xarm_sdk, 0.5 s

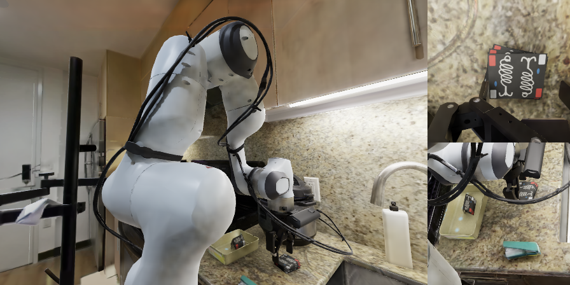R 455 82 31, 1 2 -100, -100 1 -1, 78. Camera -100 -287 404, 59 80 6, 81 -59 -4
arm.set_servo_cartesian([454.8, 81.5, 31.1, -179.3, 1.1, -90.4])
arm.set_gripper_position(847)

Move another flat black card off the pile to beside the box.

arm.set_servo_cartesian([461.6, 72.9, 24.1, -179.1, -0.2, -90.5])
arm.set_gripper_position(850)
